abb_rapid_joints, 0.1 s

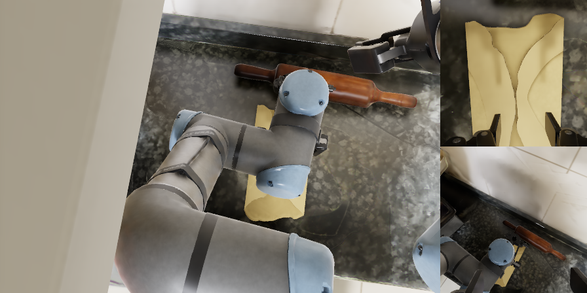R joints -73 -54 -111 -78 81 15, 378 -317 618, 48 -1 -88, -2 -100 0, 88. L joints -128 -141 -92 -38 90 -8, 443 -267 48, 0 0 -100, -51 -86 0, 50. Camera 118 12 1336, 29 -12 -95, -39 -92 0
T_ROB_R: MoveAbsJ [-72.8,-54.2,-110.8,-77.5,81.2,15.4], vmax, fine, tool0;
T_ROB_R: g_MoveTo 87.6;
T_ROB_L: MoveAbsJ [-128.2,-140.8,-91.6,-37.6,90.1,-8.0], vmax, fine, tool0;
T_ROB_L: g_MoveTo 49.6;

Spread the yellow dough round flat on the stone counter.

T_ROB_L: MoveAbsJ [-128.2,-140.8,-91.7,-37.5,90.1,-8.0], vmax, fine, tool0;
T_ROB_L: g_MoveTo 47.0;
